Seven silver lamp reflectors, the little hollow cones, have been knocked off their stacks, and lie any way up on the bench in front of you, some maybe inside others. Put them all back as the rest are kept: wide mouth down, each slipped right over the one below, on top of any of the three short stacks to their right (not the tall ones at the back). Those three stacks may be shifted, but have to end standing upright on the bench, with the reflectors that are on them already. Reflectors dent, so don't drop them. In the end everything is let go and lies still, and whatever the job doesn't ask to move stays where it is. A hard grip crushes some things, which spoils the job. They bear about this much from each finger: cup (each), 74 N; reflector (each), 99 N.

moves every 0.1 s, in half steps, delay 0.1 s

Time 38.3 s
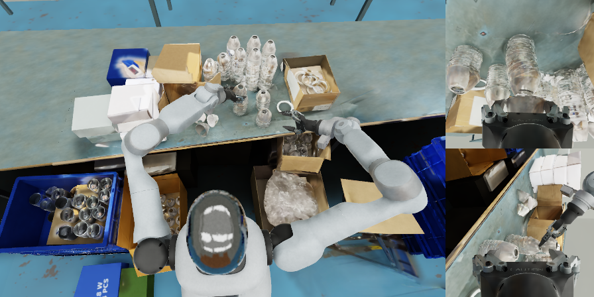C564 R558744404424542549465409523093e613660294 L518753451555560558432491573075e422678341

Re511512491 L504500505
Le494510501
R497498501 Le494510501
L501496503
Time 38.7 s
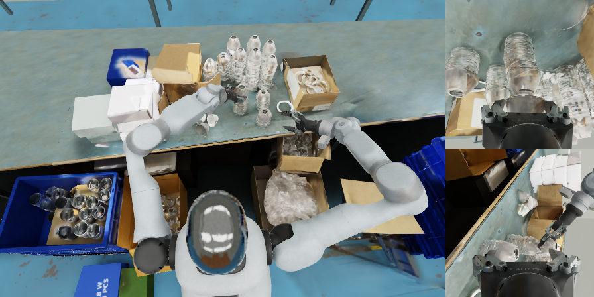C564 R558744404424542548464409523093e613661293 L518754451555560558434489574075e423679342

L499496504
L499496504
L501496503
hold
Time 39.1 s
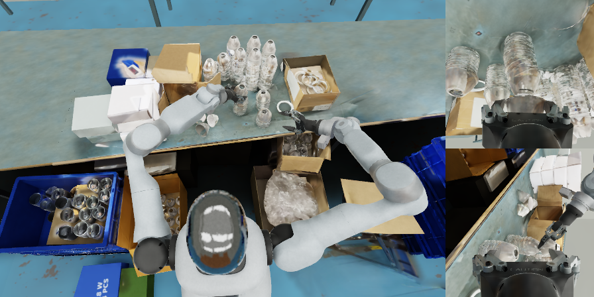C564 R558743404423542548464409523093e613661293 L518753452554560559433489574075e423679342

hold
hold
L500512500
L501522503
L499538504
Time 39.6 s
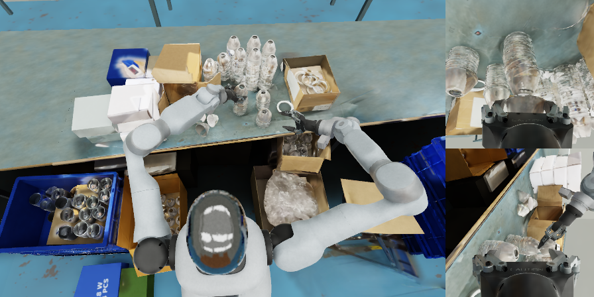C564 R558744404423542548464409523093e614661293 L518755452555560559433489573075e423681342

L501542506
L503544502e500538507
L503536502e498536506
L502520501
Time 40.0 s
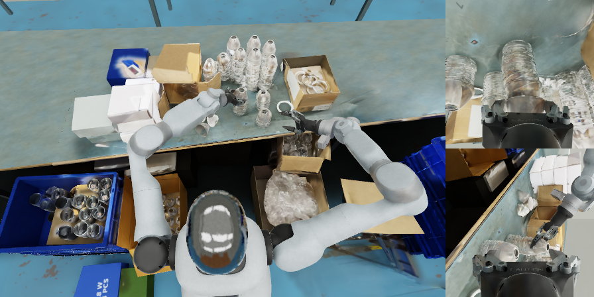C564 R558744404423543548464409523093e614661293 L519763453555560559433489574075e423686343

L498510503
L499504502500500500520
L500502500500500500520
L503500499500500500517
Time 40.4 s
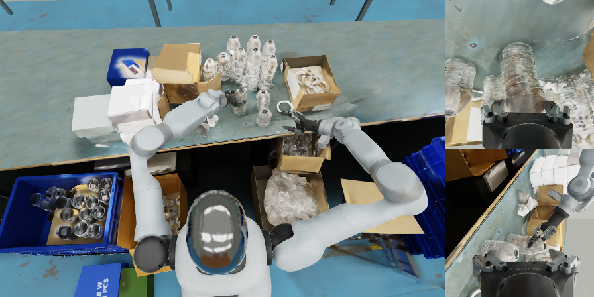C564 R558744404423543548464409523093e614661293 L518764453554560559433489573088e423688344

L503500499500500500506
hold
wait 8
L493498493
L486494485
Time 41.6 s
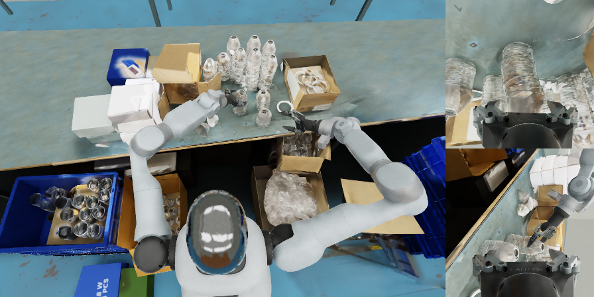C564 R558744404423543548464409523093e614661293 L518764453554560559433488573093e421687343

L457486470497500508500
L432480461497500515500
L407484462494504530500e452444474
L395496466490506542500
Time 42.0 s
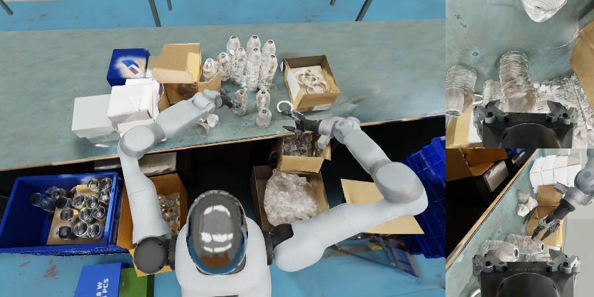C564 R558744404423543548464409523093e614661293 L506762446547567557435483574093e416679340

L381494476488508550500
L367500478486510556500
L358512484481512555500
L359520483477514555500e563448493
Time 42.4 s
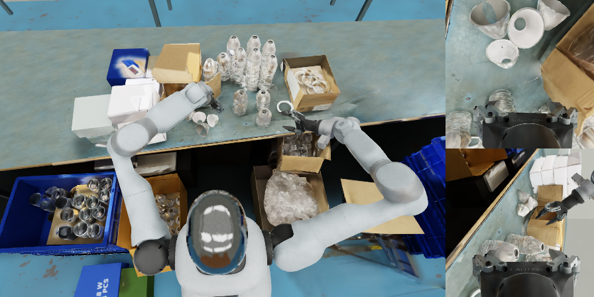C564 R558744404423543548464409523093e614661293 L480762440523586545451470582093e418668337

L354532486474516552500e575470503
L357536489472518551500
L372538492475514543500
L392536494477512533500
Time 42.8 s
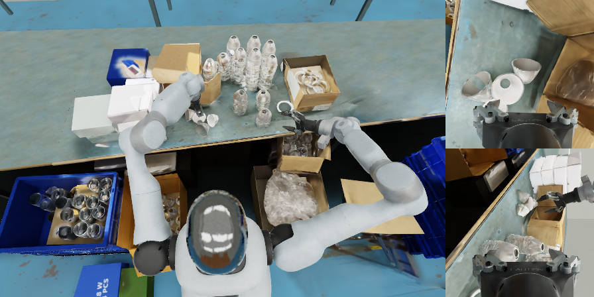C564 R558744404423543548464409523093e614661293 L453770436495597524473475593093e430665338

L427524496485508521500
L450512502491504513500
L480502501495502507500
L489500502e493510503
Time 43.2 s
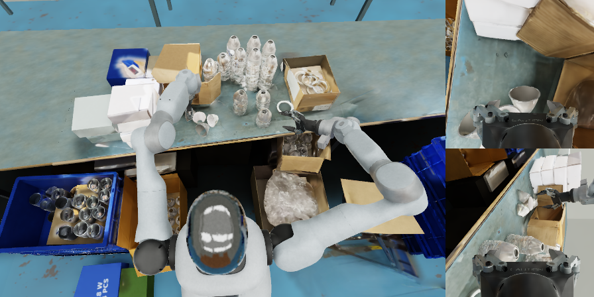C564 R558744404423543548464409523093e614661293 L443774435486598516479481596093e435671340

L494498501e489504502
hold
L496502499
L496500499
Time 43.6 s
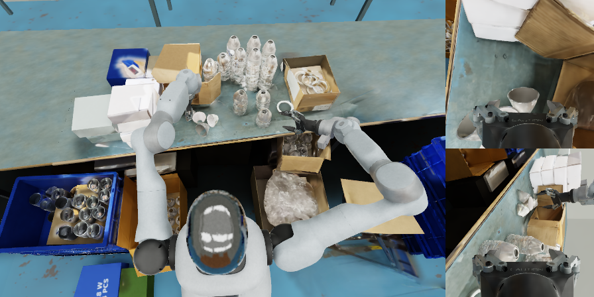C564 R558744404423543548464409523093e614661293 L443773435486598517479481596093e434671341

L496500499
L496500499
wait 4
L501512503501496503500
L501524506500494507500
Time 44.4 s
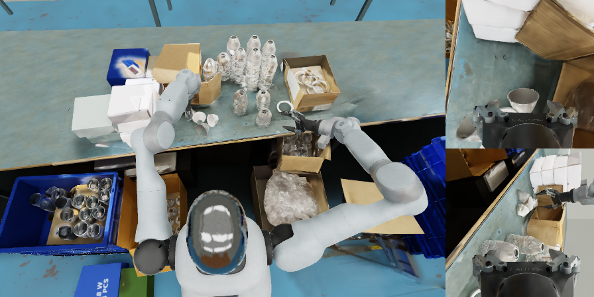C564 R558744404423543548464409523093e614661293 L442774435485597516477480595093e435673341

L502540508500494510500
L501548513502494508500
L494546513502496504500
L498542511
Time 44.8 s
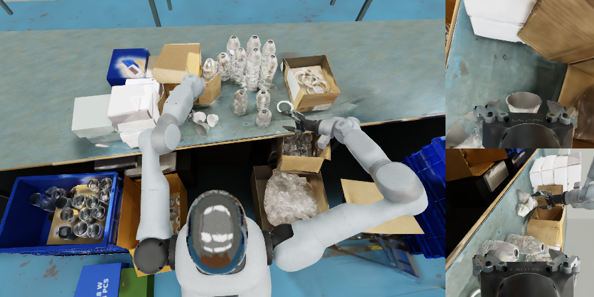C564 R558744404423543548464409523093e614661293 L441784437479596515475479595093e437680343

L496526509
L498518506
L499506504502500501465
L502500504502500501465
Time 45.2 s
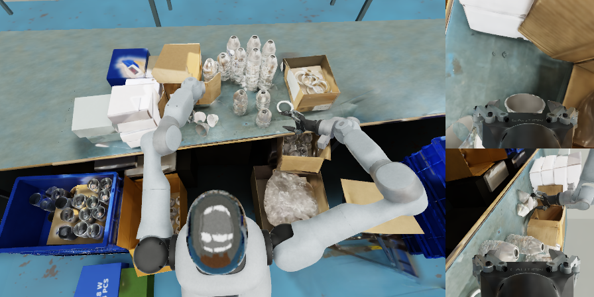C564 R558744404423543548464409523093e614661293 L441788438479596516474479594086e437684344

L502500501500500500473
L504500501500502500485
L504500501500502500484
L504500501500500500484
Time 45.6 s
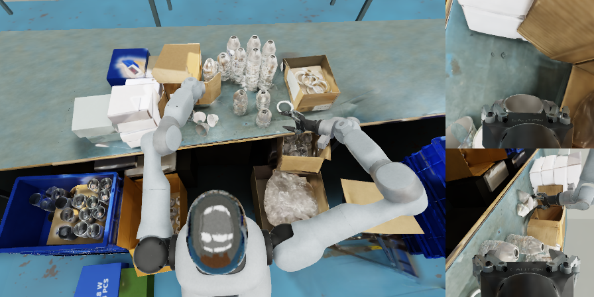C564 R558744404423543548464409523093e614661293 L440788438478596516474478594074e437685344

L504500501
hold
hold
hold
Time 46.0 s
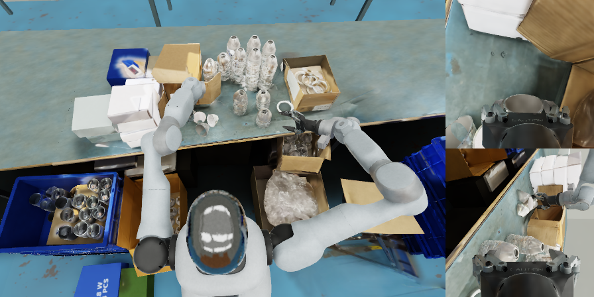C564 R558744404423543548464409523093e614661293 L441788438478596516474478594074e437684344

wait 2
L500488500
L500474500
L508432503507500497490
L515402506512498494490
L536386508522492486490
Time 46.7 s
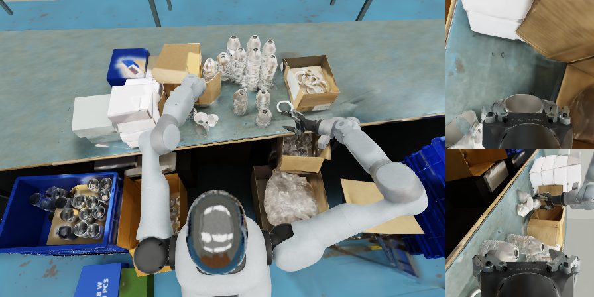C564 R558744404423543548464409523093e614661293 L443775439480596520473475593074e434676342

L550392508531488483490
L573400504537488475490
L587408504540488470490
L590420504541490465490
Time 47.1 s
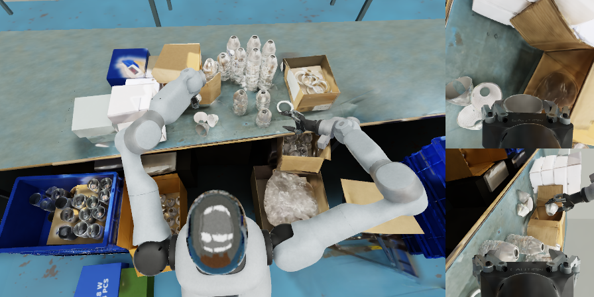C564 R558744404423543548464409523093e614661293 L455753444492589545458456579074e423661334

L590424504541490465490
L585438503539490461490e452484474
L592444508540492460490e469486481
L584460509538494458490
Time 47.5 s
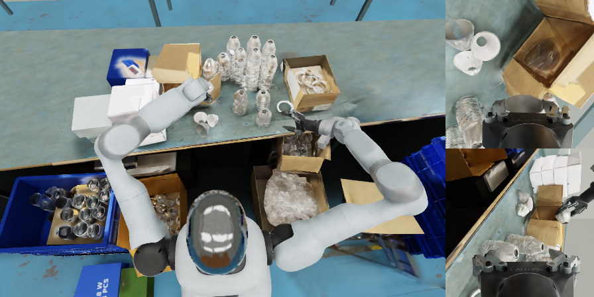C564 R558744404423543548464409523093e614661293 L475738447510570571439448560074e411659330

L583478506535496456490
L583494506533498455490
L588502507533500452490
L581518510531502451490
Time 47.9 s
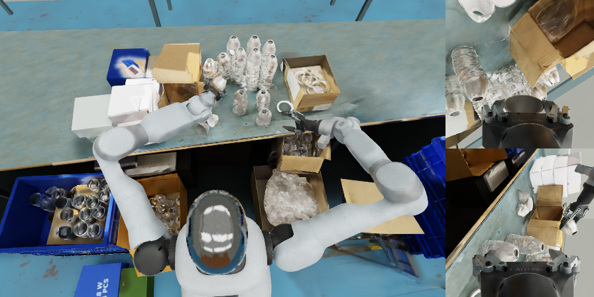C564 R558744404423543548464409523093e614661293 L493734451527542587422458545074e407669333

L581526510531504451490
L581538512529506452490
L583542514529510452490
L565540518524510458490
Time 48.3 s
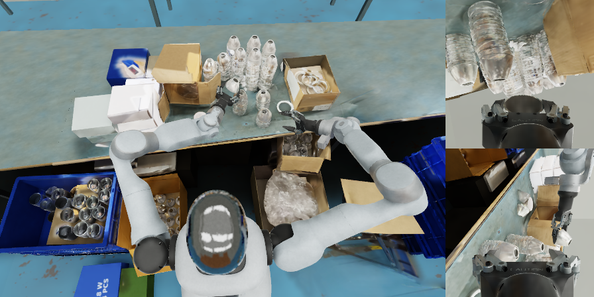C564 R558744404423543548464409523093e614661293 L511740453542509590412478543074e411689340

L551538518519508465490
L532518517514504476490
L518512513509502487490e513570499
L503496509506500495490e496544495
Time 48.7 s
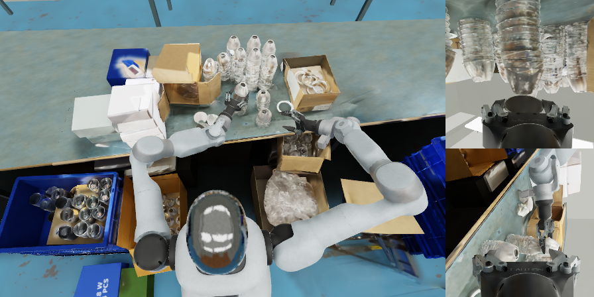C564 R558744404423543548464409523093e614661293 L521746454547492588412489546074e418706343

L493500507
L491494506
L493496503
L493496503
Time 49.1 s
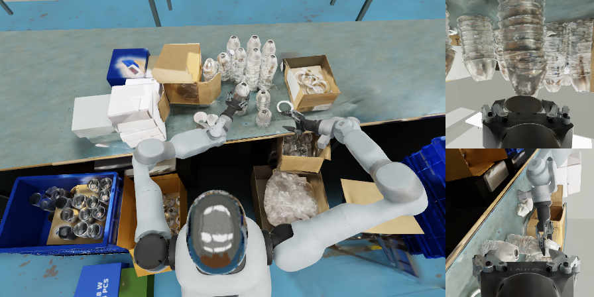C564 R558744404423543548464409523093e614661293 L520747455547491588412490546074e418711343

L493498503
L496498502
hold
hold
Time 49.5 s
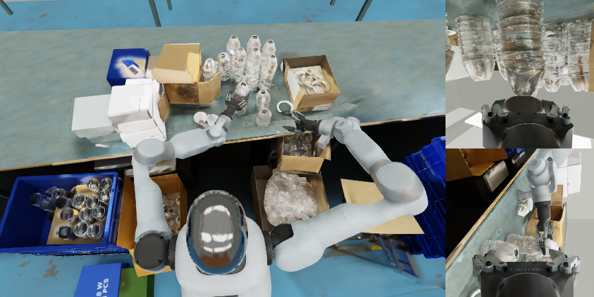C564 R558744404423543548464409523093e614661293 L520746455546491588412490546074e418711343

L499508502
L498520503
L498536503
L503546502e505546493
L503544502e505548493
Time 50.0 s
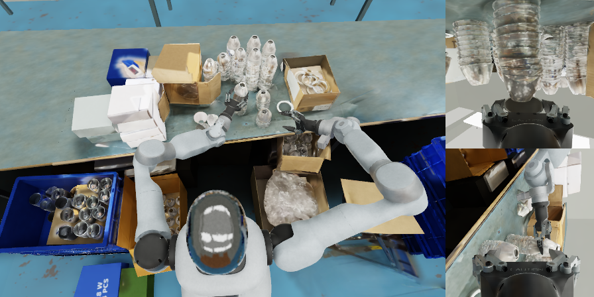C564 R558744404423543548464409523093e614661293 L519751456547490588412490546074e419714342

L497538505
L499518504
L504512501
L506506499500502500520
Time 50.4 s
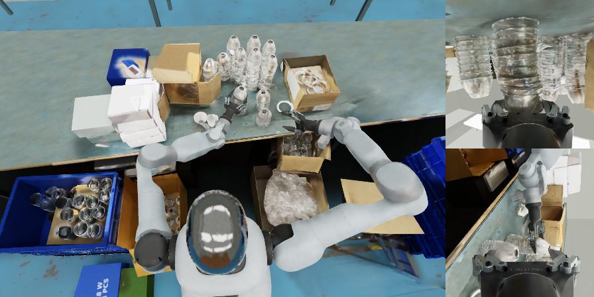C564 R558744404423543548464409523093e614661293 L518756457546491588411490545074e419720342

L504506498500502500520
L504504498500500500517
L504504498498500499506
L505504496
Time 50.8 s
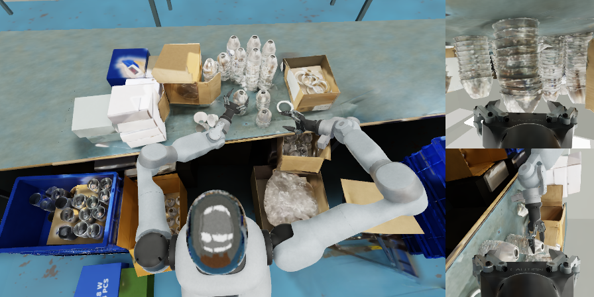C564 R558744404423543548464409523093e614661293 L518756457546491588411490545093e420720342

L505504496
L504504498
L503502499
hold
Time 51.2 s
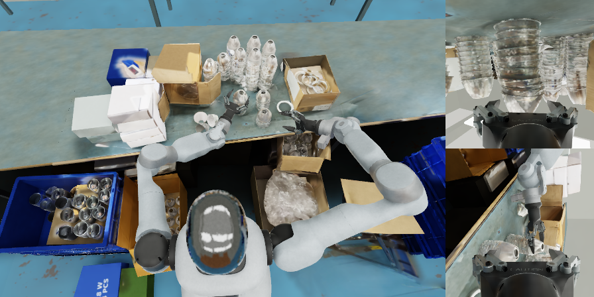C564 R558744404423543548464409523093e613661293 L519757457546491588412490546093e419720342

hold
hold
R489504502497500501500 L494496488
R479508505494500501500 L488494475
R453518511487500498500 L463484441
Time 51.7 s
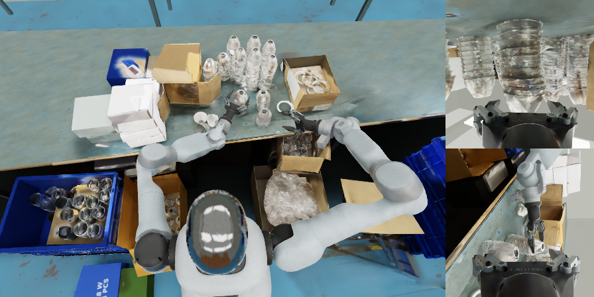C564 R556744405423543548465410525093e612660296 L518756455546491588411491545093e415718340

R434526518482498497500e469490549 L444476413499502502500
R406536523479496495500e455492569 L421478389492506502500
R394544526475498497500 L412482378489508502500
R383546529473496496500 L394494386483508503500e358460417
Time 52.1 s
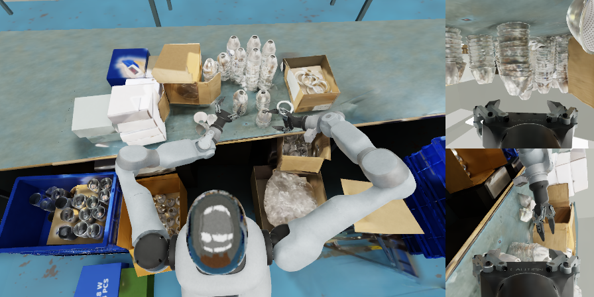C564 R539750410424551541464415538093e603658307 L502751436548495588412491547093e396710332

R389550530472498495500e432510584 L392504396481510504500e365464400
R392550530473498493500e443528575 L384500410482510502500
R388544532473498496500 L387500414481510504500
R385544532473498496500 L384506415481508504500
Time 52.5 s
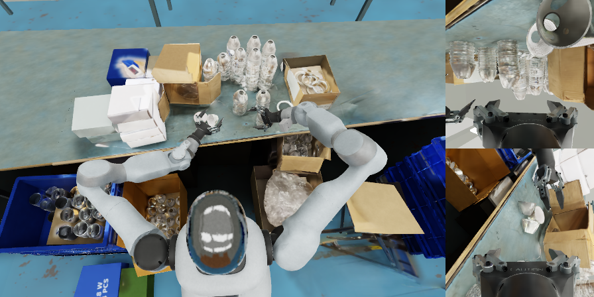C564 R517760416425560529461426555093e589661324 L479752417554508584416496555093e371702311

R390546533475498495500e439554570 L383504416482508502500
R394546534476498493500e455574561 L383508419481508504500
R389540538475502497500 L382504421481506504500
R398534534478500497500 L399502432484506501500
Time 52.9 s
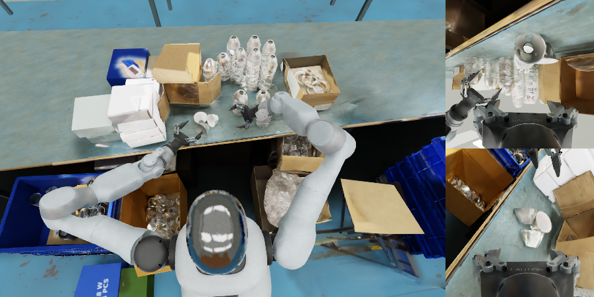C564 R495769422428567516459439568093e576671337 L456753400559521578420501560093e356698284

R417532528483500496500e446570543 L413502442487504501500
R451522525491502496500e479562524 L440502463492502502500
R463510515493502500500 L460500477496502502500
R482504509 L484500489
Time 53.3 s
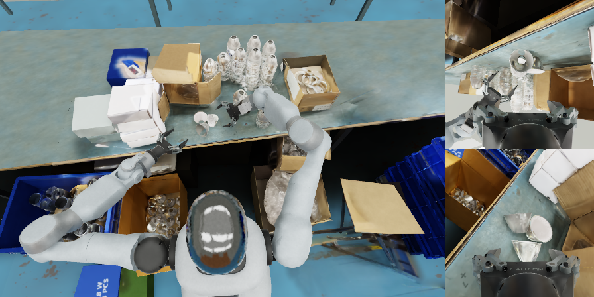C564 R483773426430570509457447573093e567680344 L443754391562527574422505563093e352699265

R492500504 L491500499
hold
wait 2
R493512503497496505500
R485522507495494511500
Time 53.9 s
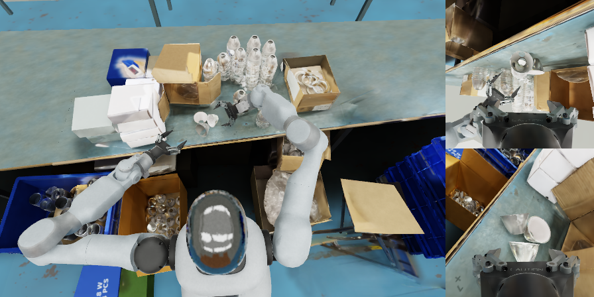C564 R482774426428569508457448573093e564685345 L442754391561527574422505563093e352699264

R475536512495494511500
R466540513494496508500e474588516
R460536512497498505500e479576510
R462530510
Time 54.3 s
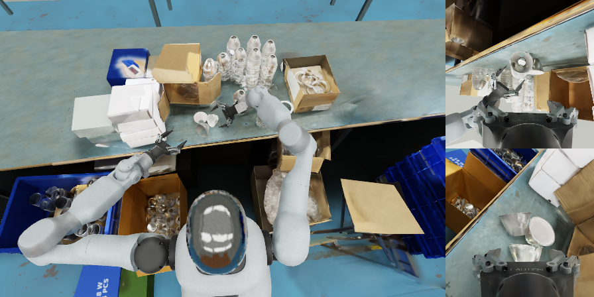C564 R476782428424566503458448574093e560696348 L442754391561527574422505563093e352699264

R473520503
R482514502
R493506503502500501465e503518499
R496502502502500501465e506514499
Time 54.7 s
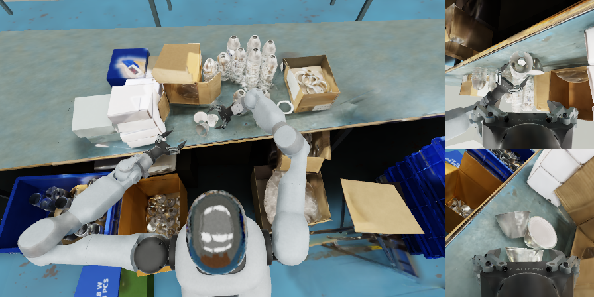C564 R472785428424565503457448574085e558701349 L442754391561527574422505563093e352699264

R497498501499500502473
R499500497500500500483
R498500499500500500483
R499500497500500500483
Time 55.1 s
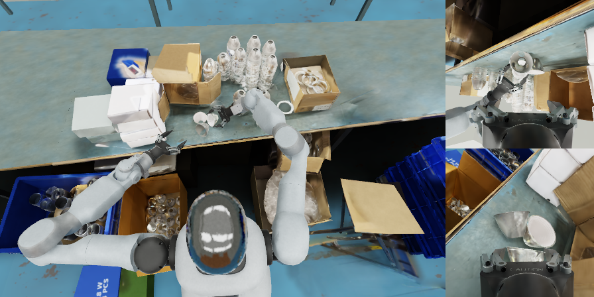C564 R472785428424565503458447574076e558703349 L442754391561527574422505563093e352699264

hold
hold
hold
hold
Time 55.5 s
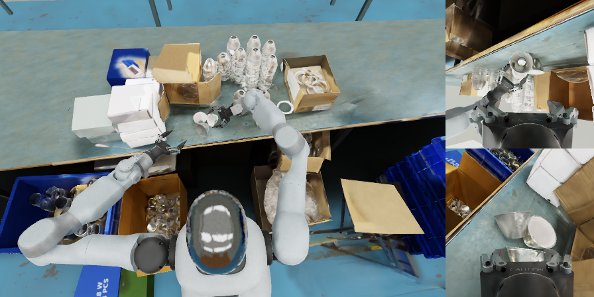C564 R472785428424565503458447574076e559702348 L442754391561527574422505563093e352699264

R500486500
R500472500
R504432498504496501490
R507402493509494501490e550458488
R526370479526486501490e596438467
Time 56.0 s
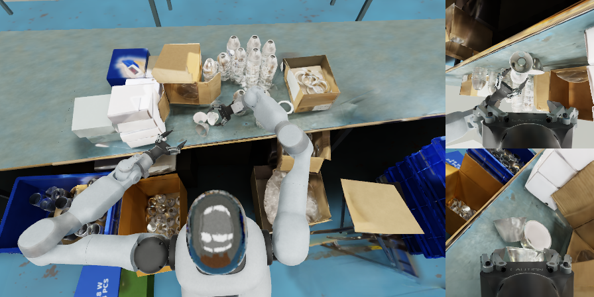C564 R474774428425566504456446572076e566695346 L442754391561527574422505563093e352699264

R540352460540478506490
R565368438561468506490
R580396424575460503490
R592444420579456499490e648518395
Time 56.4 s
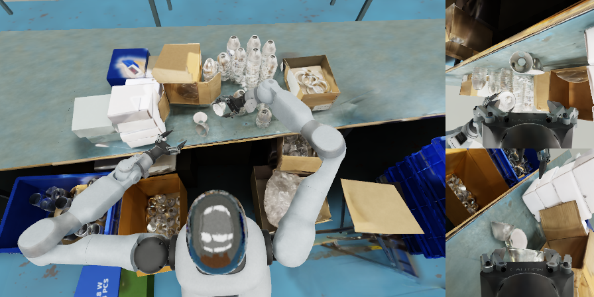C564 R489749420422561516446422533076e589686334 L442754391561527574422505563093e352699264

R589466431583456496490e632558394
R593486453589456494490e610568396
R607496465599456491490e596560393
R617512486608454485490e577552403
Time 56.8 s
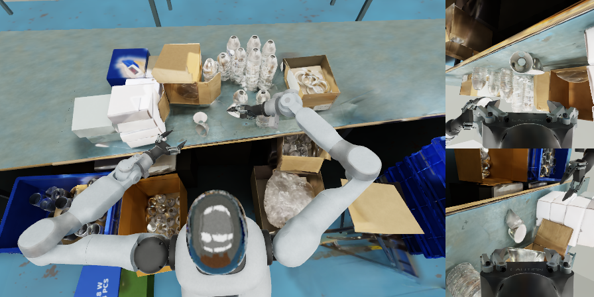C564 R505745414420553527441423478076e609691317 L442754391561527574422505563093e352699264

R630526502616454480490e563548412
R636544521621452472490e545548434
R643560533626452466490e528548456
R631570539610460464490e513546482
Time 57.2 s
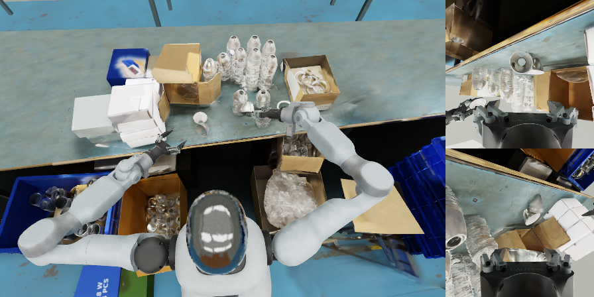C564 R524748421418539542444464425076e616698308 L442754391561527574422505563093e352699264

R614574542590470468490e498542503
R574552537549488483490
R538526529526496491490
R513508514512498496490
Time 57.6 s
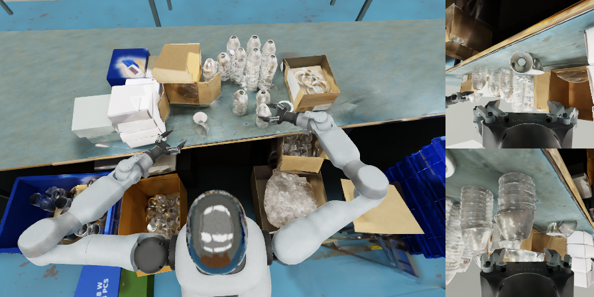C564 R540757428418532547454510412076e617704307 L442754391561527574422505563093e352699264

R507506505
hold
hold
R501512503501500498490
R501524506502500497490
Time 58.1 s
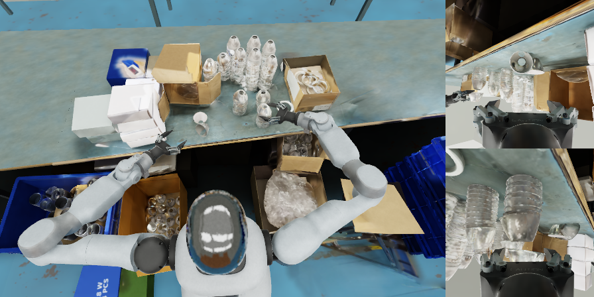C564 R541758428418532547454512412076e616705308 L442754391561527574422505563093e352699264

R500536507505500496490
R500544507506500495490
R502544504505500493490
R502536504505500493490
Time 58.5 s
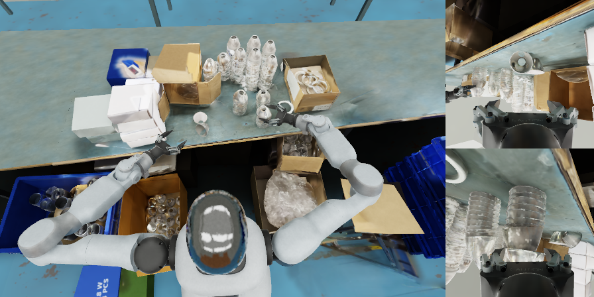C564 R540766429419533548455517412076e615706310 L442754391561527574422505563093e352699264

R501522506
R498514503
R499506502503500499519
R500504500500500500519
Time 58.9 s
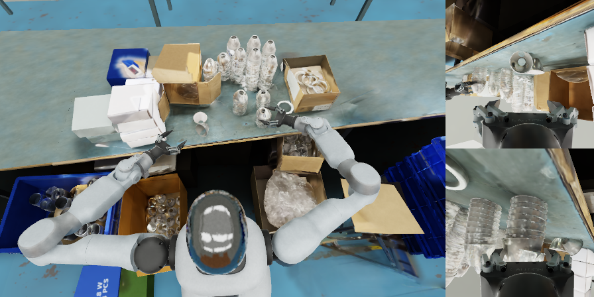C564 R541768430419533549455520413077e614707311 L442754391561527574422505563093e352699264

R500504500500500500516
R500502500500500500505
hold
hold
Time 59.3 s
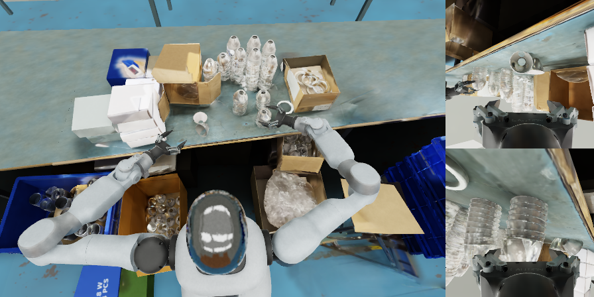C564 R541769430419533549455520413093e615707310 L442754391561527574422505563093e352699264

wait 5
R498486499
R497472498
R486436493494502501500
R474412489490506500500
R442408482474514502500
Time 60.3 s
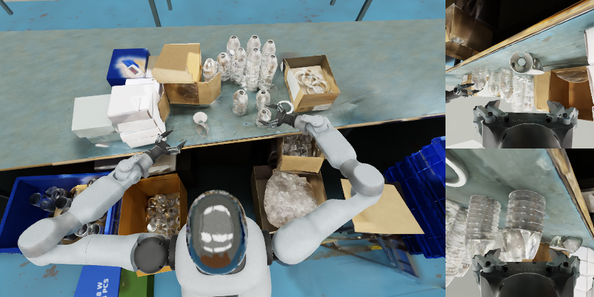C564 R539760429421537550453515413093e616704309 L442754391561527574422505563093e352699264

R418426475460520502500
R389462467447530502500
R379494467438540501500e478492536
R368520459436542502500e460502562
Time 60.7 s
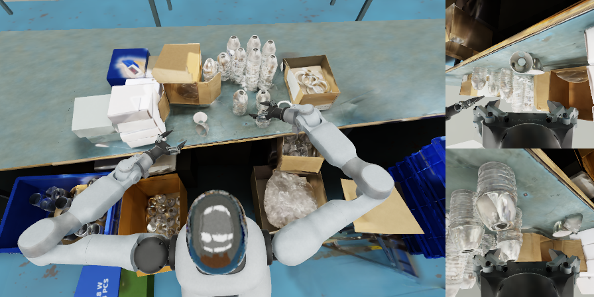C564 R523755426435556551431483430093e614698311 L442754391561527574422505563093e352699264

R370524463438546501500
R377534464439552497500
R376534465439558497500
R370534463439566494500e369476612
